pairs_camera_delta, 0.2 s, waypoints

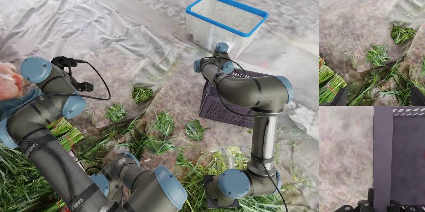R 367 -177 1319, -1 56 83, 96 23 -14, 14. L -356 -71 801, -3 9 100, 100 -2 3, 88. Camera 1237, -1 -56 -83

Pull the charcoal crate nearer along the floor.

R: position x=-13 y=-8 z=-1 rotation rx=+0.5 ry=-0.3 rz=+0.1 grip=-13
